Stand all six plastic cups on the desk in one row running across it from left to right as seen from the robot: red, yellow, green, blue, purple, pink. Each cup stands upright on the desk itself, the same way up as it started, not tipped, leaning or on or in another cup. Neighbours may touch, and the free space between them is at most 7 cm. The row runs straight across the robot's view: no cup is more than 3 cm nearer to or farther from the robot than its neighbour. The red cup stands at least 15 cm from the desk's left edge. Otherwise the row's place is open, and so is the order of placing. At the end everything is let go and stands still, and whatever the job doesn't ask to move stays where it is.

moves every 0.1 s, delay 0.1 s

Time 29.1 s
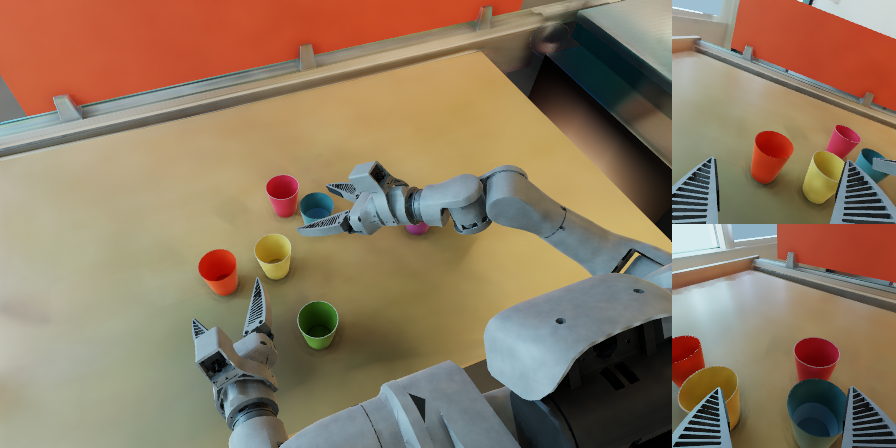C553 R486695406425550543547496588118e619670337 L450687347474534590587467537119e521642198

R521506519
R512503510
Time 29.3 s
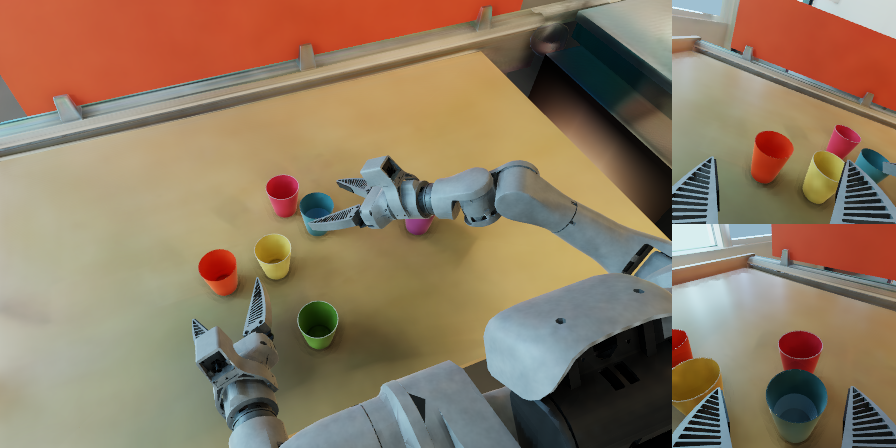C553 R491696410425550543548496588118e624668338 L450687347474534590587467537119e521642198

R506501505
R502500501
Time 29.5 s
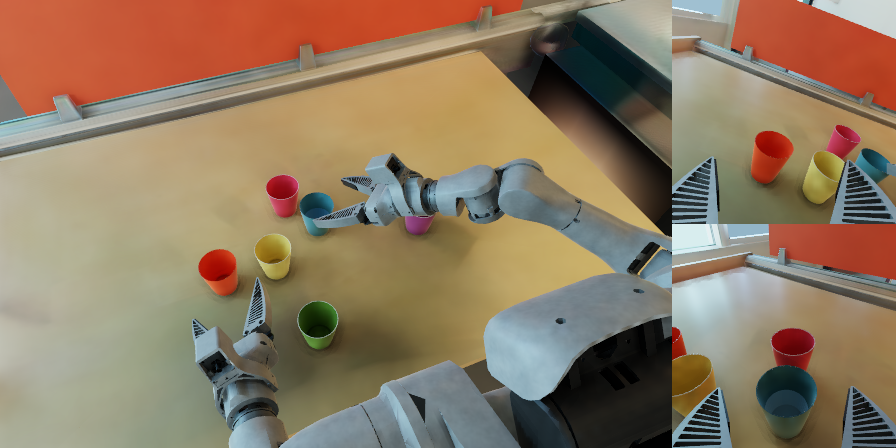C553 R493697412425551543548496588118e625667338 L450687347474534590587467537119e521642198

hold
R501499501
hold
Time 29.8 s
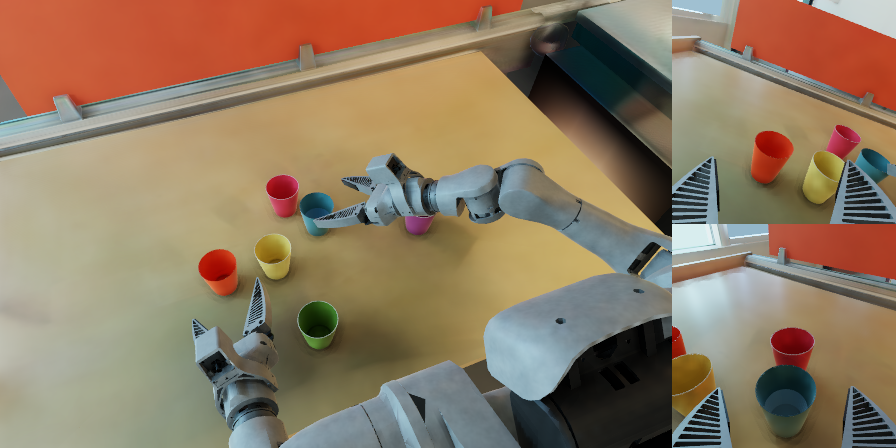C553 R493697412425551543548496588118e625667338 L450687347474534590587467537119e521642198

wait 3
R496504502
R492509504
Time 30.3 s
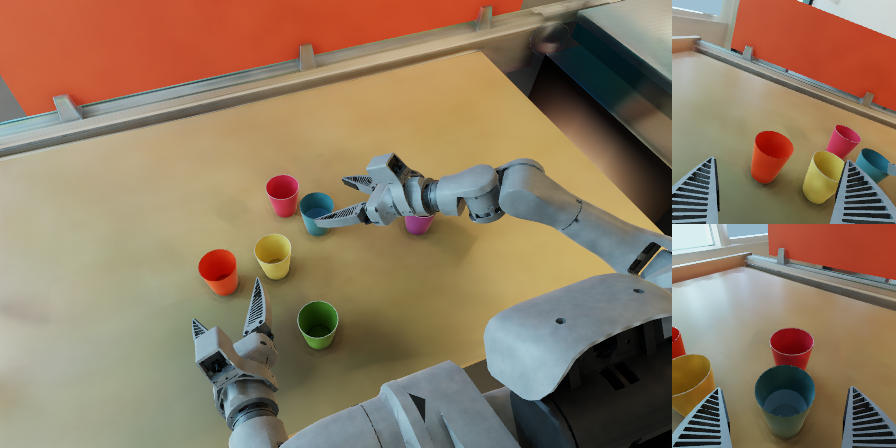C553 R493697413426551543548496588118e625667338 L450687347474534590587467537119e521642198

R483516507
R478519510
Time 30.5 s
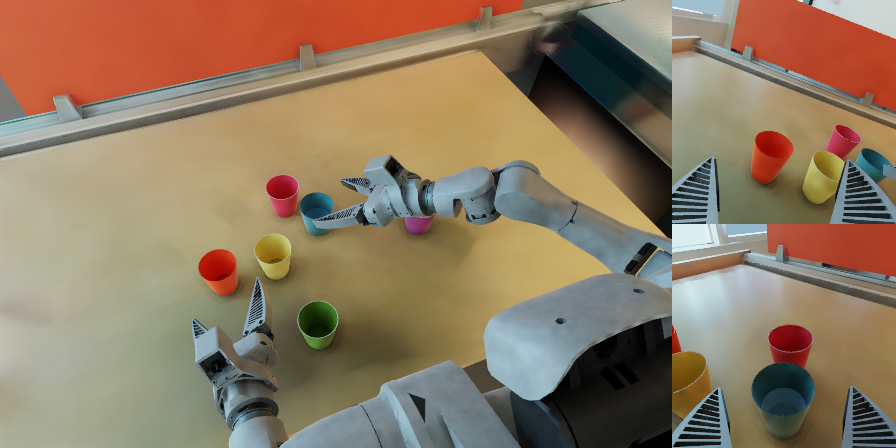C553 R492700414426551543548495588118e624668338 L450687347474534590587467537119e521642198

R478517510
R480514509
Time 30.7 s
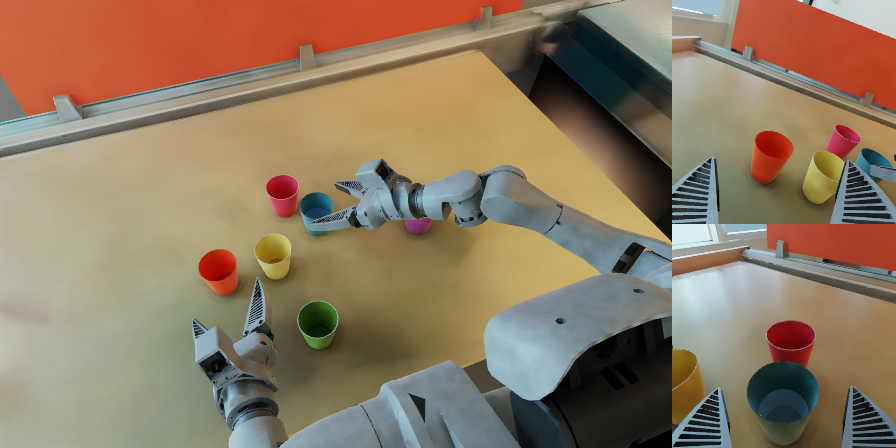C553 R488704416426551543548495588118e620669339 L450687347474534590587467537119e521642198

R484509506
R487506504
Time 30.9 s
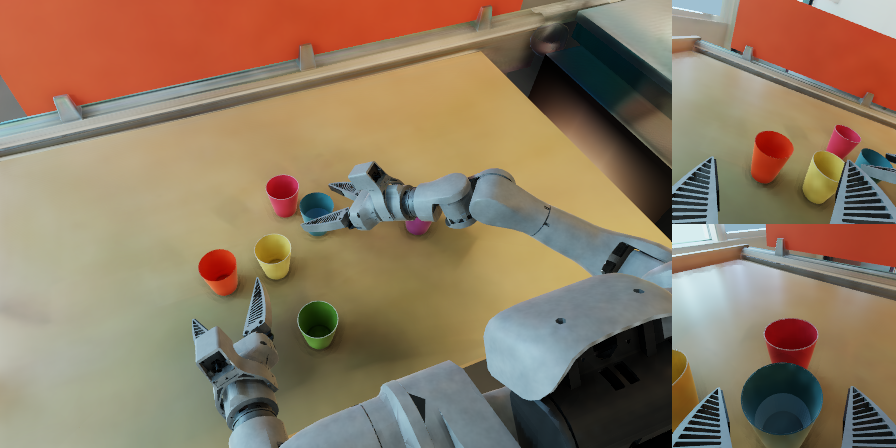C553 R485708417426551543548496587118e617670339 L450687347474534590587467537119e521642198

R492502502
R496500500
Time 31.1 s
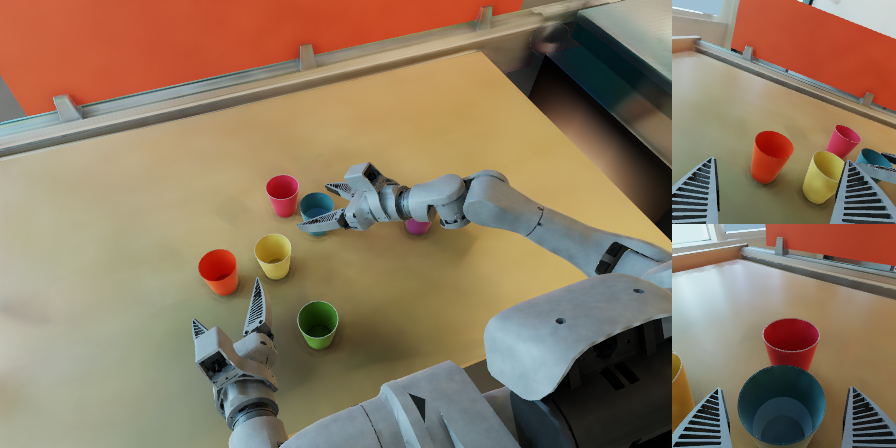C553 R483709418426551544548496587118e616670339 L450687347474534590587467537119e521642198

R497499499
R497499499
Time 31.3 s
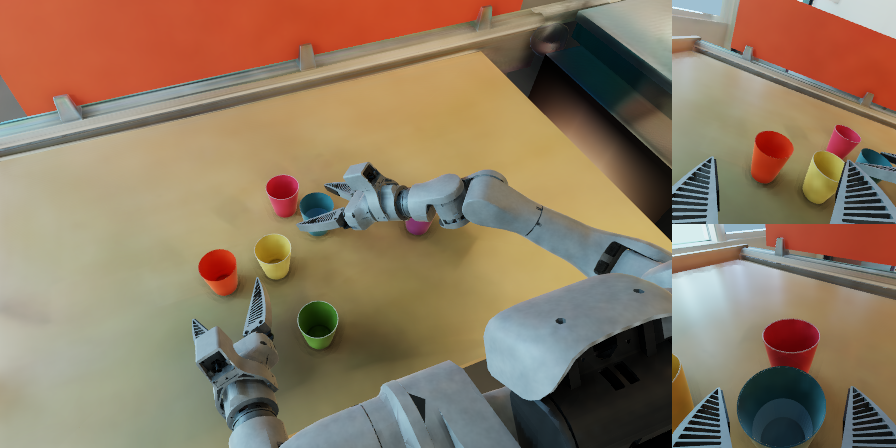C553 R483709418426551544548496587118e616670340 L450687347474534590587467537119e521642198

R498500499
R498500499
R498500499
hold
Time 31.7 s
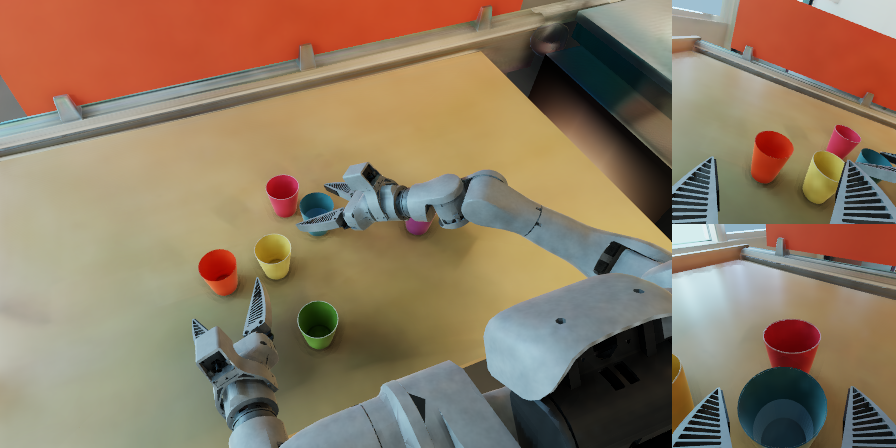C553 R482709418426551543548496588118e615670340 L450687347474534590587467537119e521642198

hold
hold
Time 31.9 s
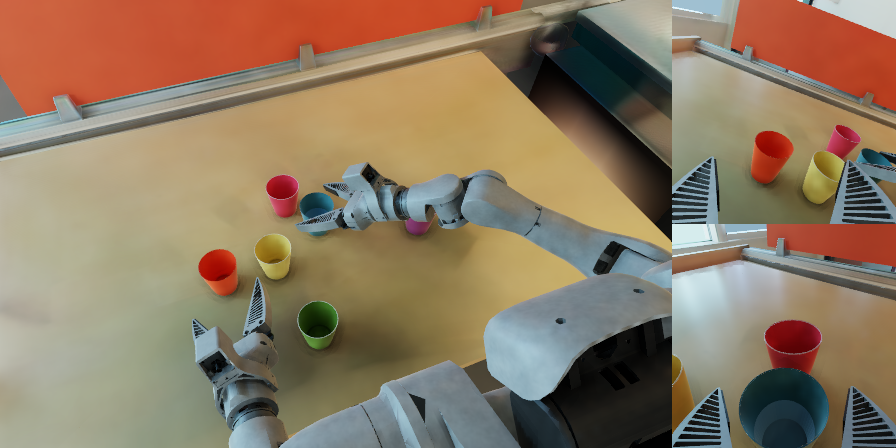C553 R482709418425551543548496588118e615670340 L450687347474534590587467537119e521642198

hold
R500500500500501500460
R500499500500501500460
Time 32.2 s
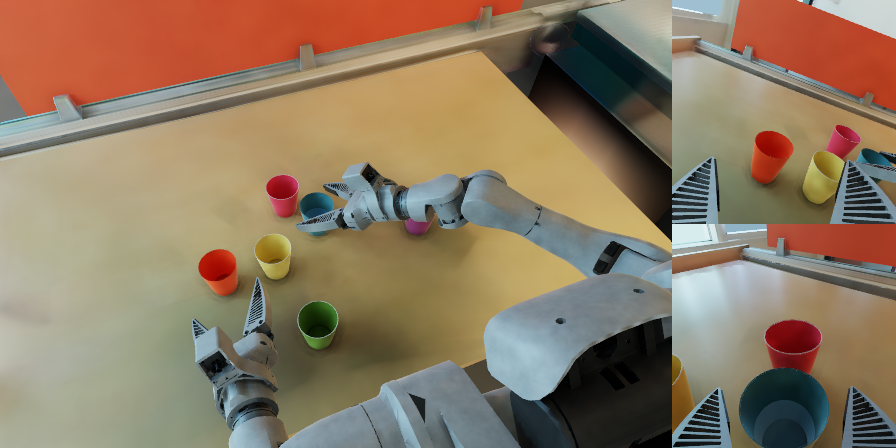C553 R482709418426551544548496588109e615670340 L450687347474534590587467537119e521642198

R500500499500500500460
R501500499500500500460
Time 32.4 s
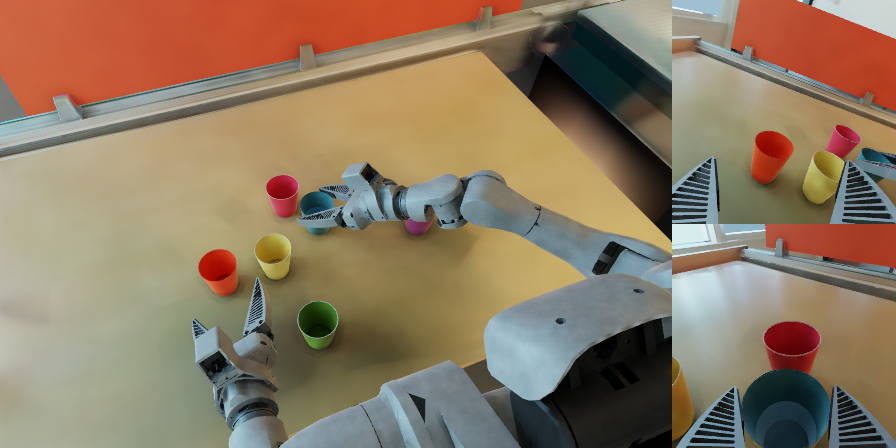C553 R482708418426550544549495587090e615670340 L450687347474534590587467537119e521642198

R501500499500500500460
R501500500500500500460
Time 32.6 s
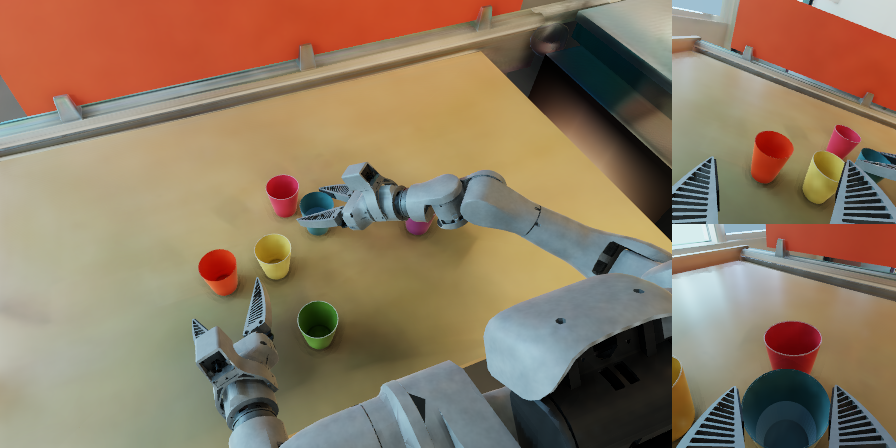C553 R482708418426550544548496587090e615670340 L450687347474534590587467537119e521642198

R501493500
R501487500
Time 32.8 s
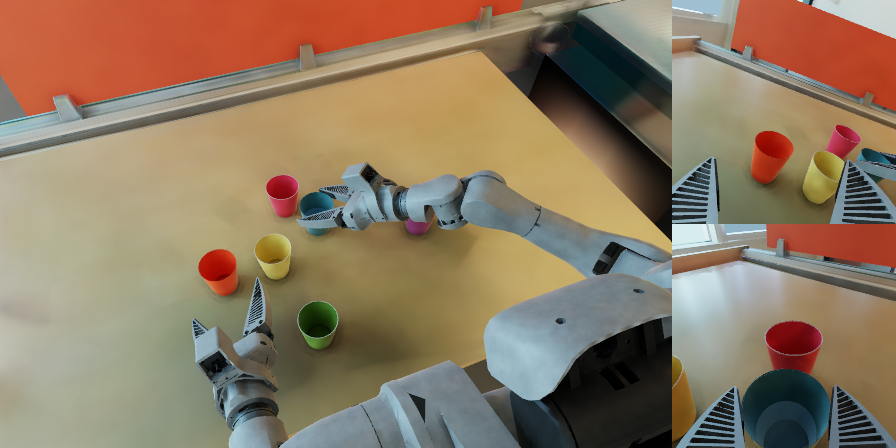C553 R482708418426551544548496588090e615670340 L450687347474534590587467537119e521642198

R509476499500499500490
R517469497501497500490
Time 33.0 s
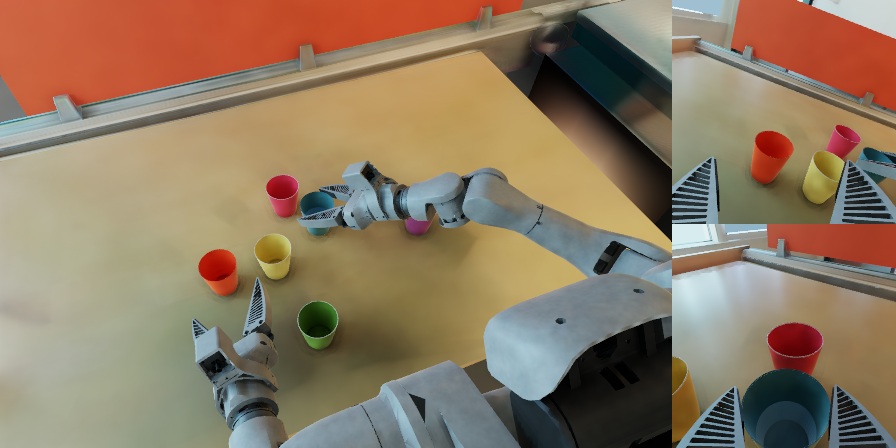C553 R483706417425551543548496588090e616670340 L450687347474534590587467537119e521642198

R534475492501493500490
R548486485500489500490
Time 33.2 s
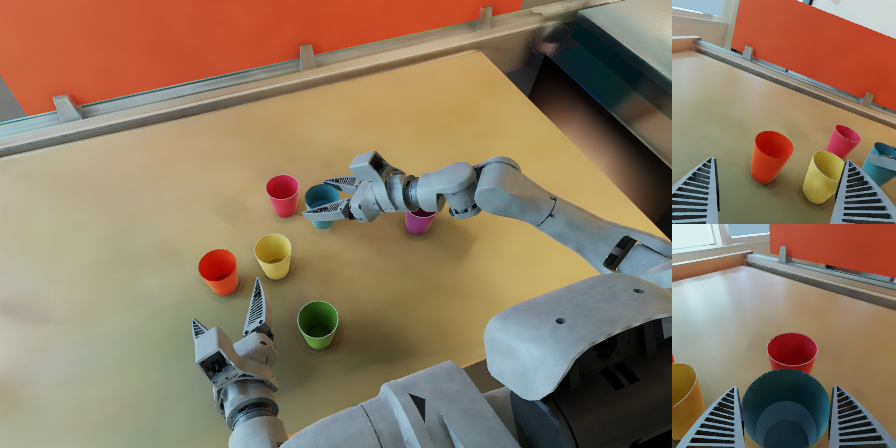C553 R487699416424550541545496589090e621667341 L450687347474534590587467537119e521642198

R557500484500489499490
R558509483500490499490
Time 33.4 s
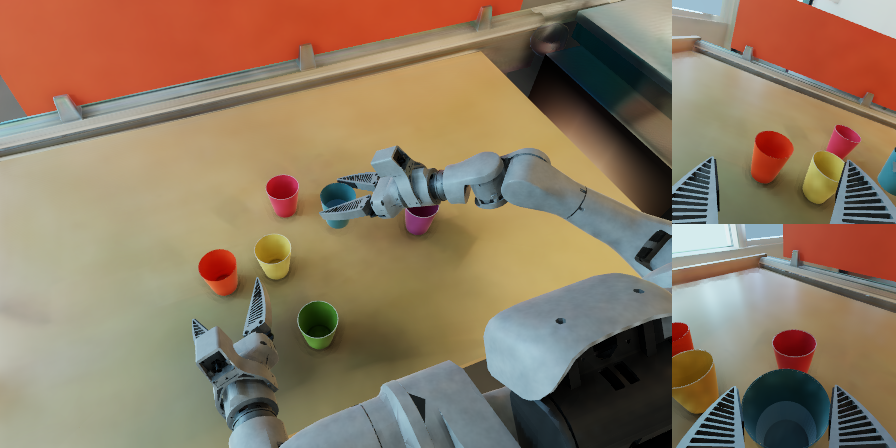C553 R497696413421550535538496593090e631661340 L450687347474534590587467537119e521642198

R546520485500494499490e539480475
R535529489500497499490e524491476
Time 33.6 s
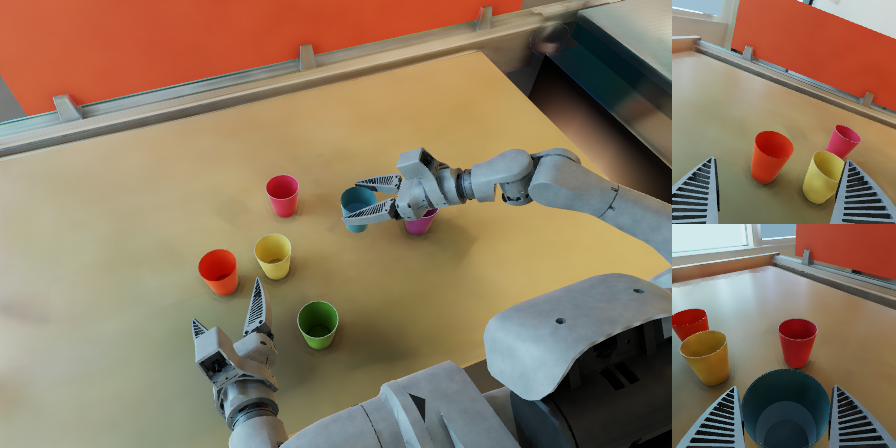C553 R507697410418549530532495595090e641656336 L450687347474534590587467537119e521642198

R519529491
R509521497
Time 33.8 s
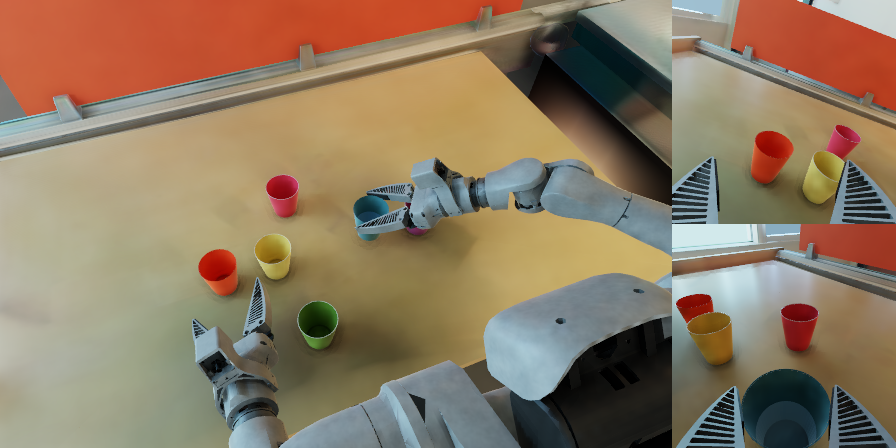C553 R512703408418550528530495595090e645654332 L450687347474534590587467537119e521642198

R502512500
R500509499
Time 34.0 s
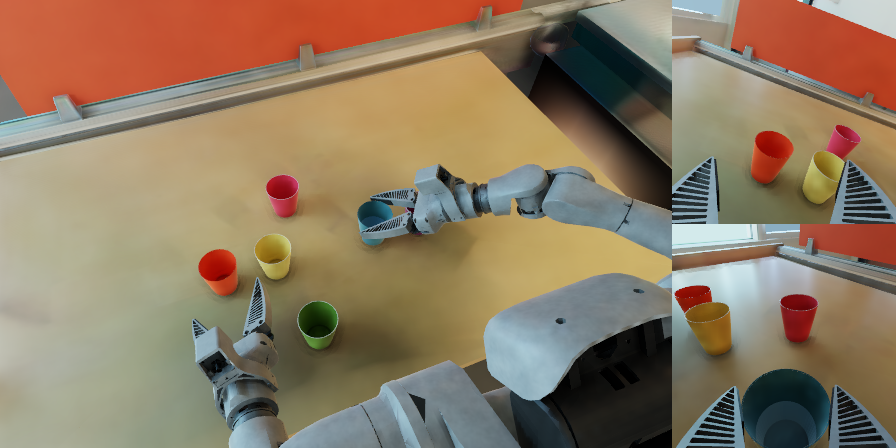C553 R514706408418550528530495595090e646655331 L450687347474534590587467537119e521642198

R499505499
R499502499
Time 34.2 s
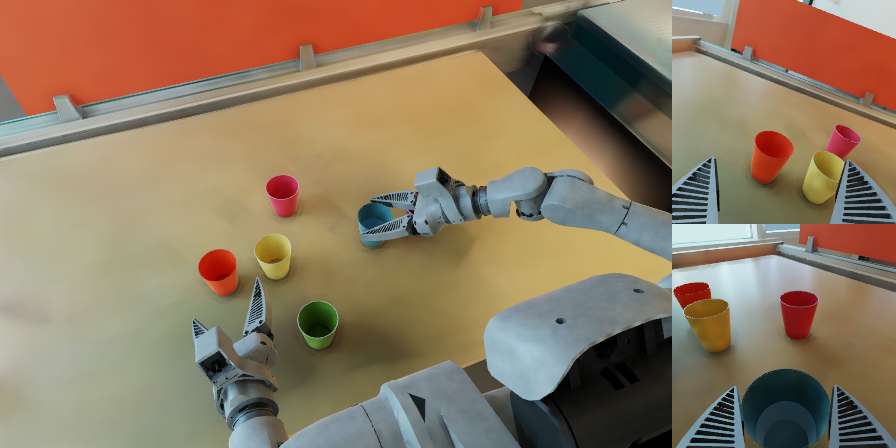C553 R514707408418550528530495595090e646655330 L450687347474534590587467537119e521642198

hold
hold
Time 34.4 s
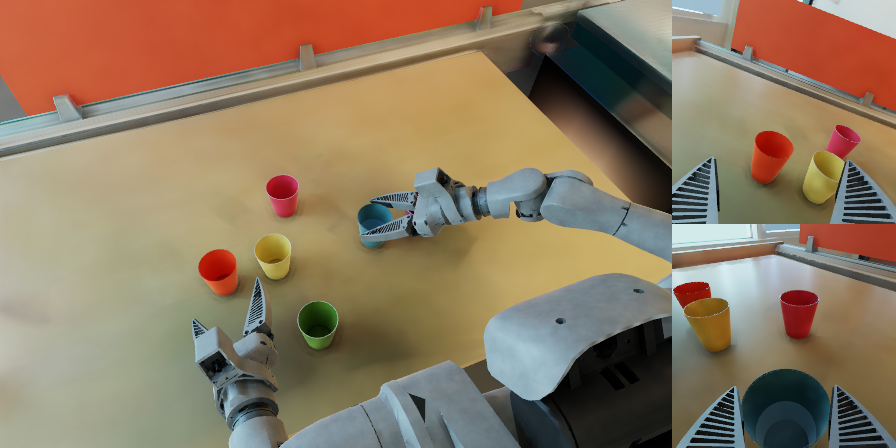C553 R514708408418550528530495595090e646655330 L450687347474534590587467537119e521642198

R499500499499500500531
R499500499499500500531
